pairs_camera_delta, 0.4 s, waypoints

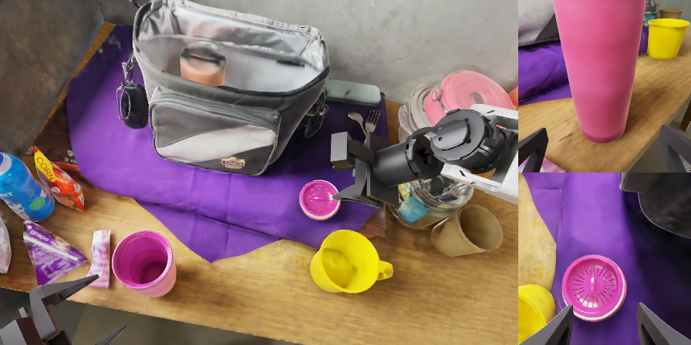R 139 17 560, -55 25 79, 12 -92 37, 50. L -238 204 500, 76 -42 50, 59 76 -26, 89. Camera 643, 16 -44 -88

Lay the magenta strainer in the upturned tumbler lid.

R: position x=+4 y=-3 z=-17 rotation rx=-1.5 ry=-4.8 rz=+1.5 grip=+1 | L: position x=+0 y=+0 z=+0 grip=+1
